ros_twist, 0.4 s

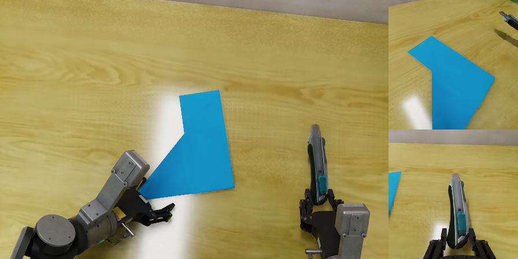R 299 -193 53, 83 13 -54, 12 -99 -6, 35. L 268 117 19, 45 -47 -76, -60 -79 14, 70. Camera 163 26 981, 25 3 -97, 12 -99 0

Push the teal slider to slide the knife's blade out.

right_twist: {linear: {x: 0.096, y: 0.066, z: 0.021}, angular: {x: 0.10, y: -0.18, z: 0.11}}
right_gripper: {position: 0.000}
left_twist: {linear: {x: -0.042, y: -0.049, z: 0.000}, angular: {x: -0.01, y: 0.01, z: -0.36}}
left_gripper: {position: 0.070}
